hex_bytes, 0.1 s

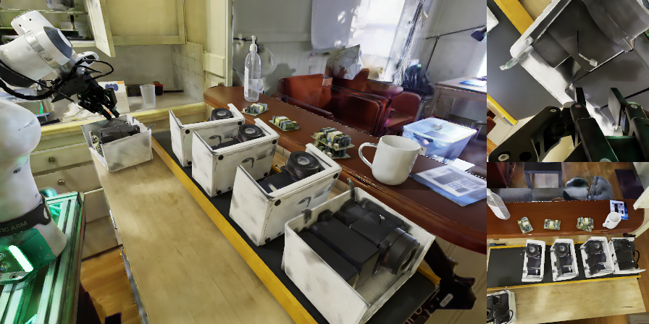R -457 324 895, 37 88 29, -93 36 9, 31. Camera 496, 2 49 87, 100 -3 0

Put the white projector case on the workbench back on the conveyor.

7AB7BB8037D486B9CFA6D
